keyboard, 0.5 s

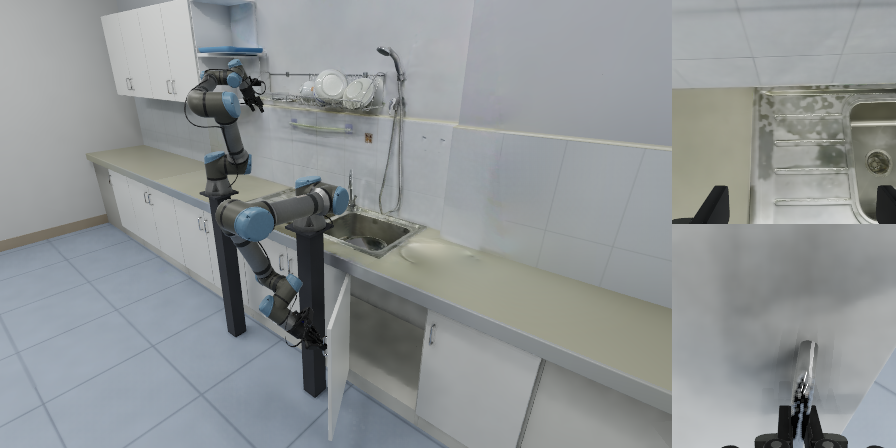R -52 1078 1208, 74 67 -2, -3 0 -100, 10. L -484 259 2377, 32 88 36, 75 0 -67, 87. Camera 1600, 0 39 92, 100 0 0

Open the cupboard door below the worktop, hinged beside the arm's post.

R> a28 w9 e4 x10
